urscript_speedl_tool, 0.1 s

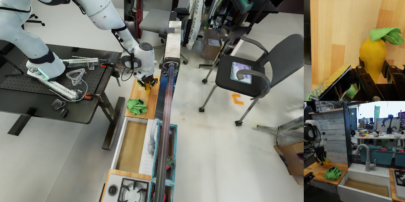R -27 759 582, 1 100 0, 100 -1 0, 30. Camera 817, 0 85 53, 100 0 0

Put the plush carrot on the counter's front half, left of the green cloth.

speedl(in_tool([-0.002, 0.004, 0.004, 0.00, 0.00, 0.00]), a=5)
rq_move(254)
